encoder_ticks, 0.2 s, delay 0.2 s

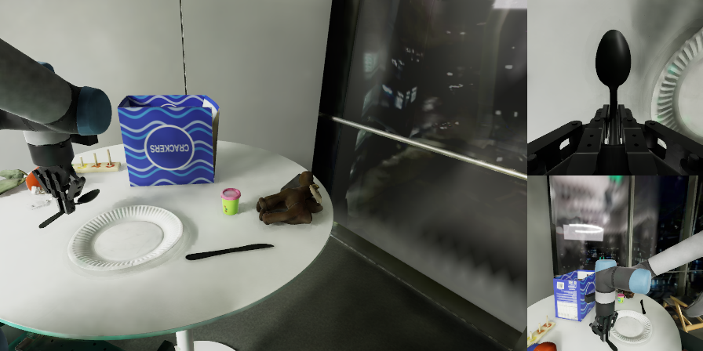R joints -161 -94 126 -122 -90 17, 336 261 52, 0 0 -100, 4 -100 0, 11. Camera -57 -370 438, 84 33 -43, 39 -92 5
222,980,3480,660,1025,2242,11

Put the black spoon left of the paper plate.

222,1003,3500,618,1025,2242,0
